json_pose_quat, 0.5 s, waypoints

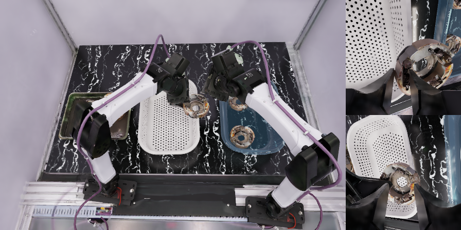R 339 -31 235, 56 29 -77, -7 -91 -40, 41. L 319 51 171, 34 -31 -89, 6 -94 35, 26. Camera -161 -2 973, 47 10 -88, 13 -99 -4
{"right": {"position": [0.339, -0.031, 0.235], "rotation": [0.185, -0.937, 0.092, -0.283], "gripper": 0.041}, "left": {"position": [0.319, 0.051, 0.171], "rotation": [0.169, 0.970, 0.058, 0.166], "gripper": 0.026}}

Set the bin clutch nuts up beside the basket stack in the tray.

{"right": {"position": [0.318, -0.084, 0.226], "rotation": [0.121, -0.959, 0.056, -0.249]}, "left": {"position": [0.329, 0.050, 0.201], "rotation": [0.208, 0.952, 0.073, 0.212], "gripper": 0.000}}
